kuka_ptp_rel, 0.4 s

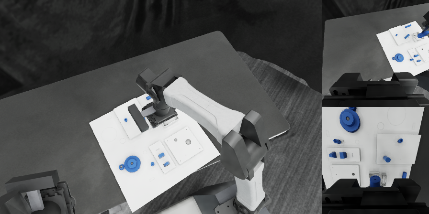R joints 18 120 104 -71 -6 -79, 395 -147 78, 1 11 -99, 99 12 2, 29. L joints 1 62 61 -56 9 13, 239 236 173, 55 -15 -83, -26 -97 0, 30. Camera 147 0 762, 38 -18 -91, -43 -90 0

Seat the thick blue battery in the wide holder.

R: PTP_REL {A1 2.51, A2 2.18, A3 1.41, A4 -1.16, A5 5.64, A6 2.47}
R: GRIP(16.5)
L: GRIP(31.6)
